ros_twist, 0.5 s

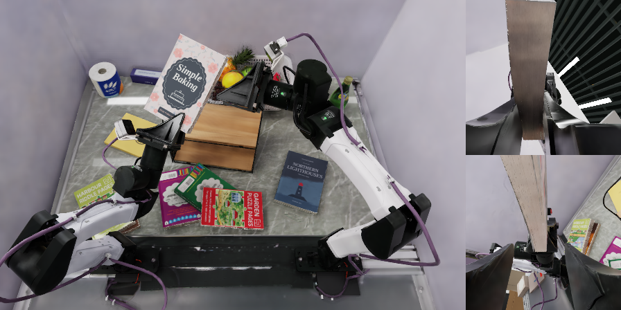R 288 -1 435, 36 93 -3, 52 -23 -82, 61. L 263 114 389, 75 -31 58, -52 25 81, 21. Camera -185 2 969, 51 -2 -86, -1 -100 2

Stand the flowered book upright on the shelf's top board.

right_twist: {linear: {x: -0.002, y: -0.001, z: 0.002}, angular: {x: 0.00, y: 0.00, z: 0.01}}
right_gripper: {position: 0.062}
left_twist: {linear: {x: 0.000, y: -0.002, z: -0.001}, angular: {x: 0.01, y: 0.00, z: 0.00}}
left_gripper: {position: 0.000}
